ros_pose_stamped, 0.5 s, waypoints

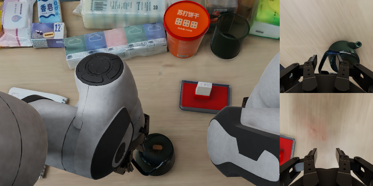R 370 -238 119, 0 -1 -100, -98 -21 1, 40. L 328 2 94, -9 -14 -99, 90 -44 -2, 42. Camera 89 -28 898, 44 3 -90, 7 -100 0
right_pose: {position: {x: 0.3696, y: -0.2383, z: 0.1187}, orientation: {x: 0.776, y: -0.630, z: 0.001, w: 0.004}}
right_gripper: {position: 0.0404}
left_pose: {position: {x: 0.3284, y: 0.0023, z: 0.0942}, orientation: {x: 0.844, y: 0.529, z: -0.077, w: 0.035}}
left_gripper: {position: 0.0417}

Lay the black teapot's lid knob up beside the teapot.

right_pose: {position: {x: 0.3594, y: -0.0914, z: 0.1191}, orientation: {x: 0.775, y: -0.632, z: -0.002, w: 0.000}}
right_gripper: {position: 0.0398}
left_pose: {position: {x: 0.4035, y: 0.0147, z: 0.0830}, orientation: {x: 0.839, y: 0.477, z: -0.236, w: 0.117}}
left_gripper: {position: 0.0436}
